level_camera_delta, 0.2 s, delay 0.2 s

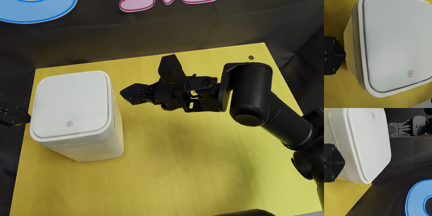R -107 508 315, -88 43 22, 24 -1 97, 0. L -399 531 243, 50 87 3, 7 0 -100, 0. Camera 788, 0 88 47, 100 0 0

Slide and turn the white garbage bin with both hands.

R494521504499502500500 L503501501500500500500
